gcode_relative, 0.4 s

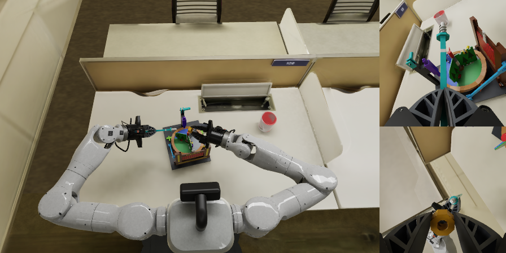R 407 6 307, 44 88 -17, -47 6 -88, 29. L 441 190 247, 34 -75 -57, -89 -6 -46, 8. Camera -106 45 1272, 48 -3 -87, -4 -100 1

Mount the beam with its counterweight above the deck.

T1 G91 G1 X3.1 Y7.1 Z-1.2 A0.0 B0.0 C0.0 S0.0
T2 G91 G1 X21.8 Y-34.8 Z28.5 A5.9 B-5.2 C-16.5 S0.0
